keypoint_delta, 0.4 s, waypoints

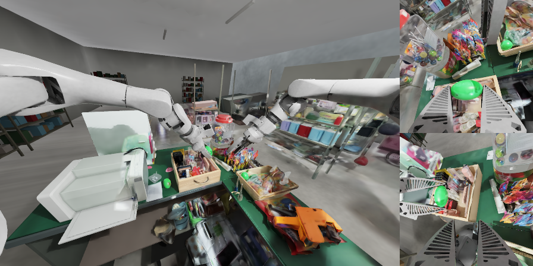R 197 344 525, -54 83 15, 77 42 48, 51. L 60 365 550, 44 75 50, 29 40 -87, 70. Base. Camera 566, 2 41 91, 100 -4 0

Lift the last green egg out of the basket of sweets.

R584563465545538489551516474 L382476512424532466424553465 B500500500
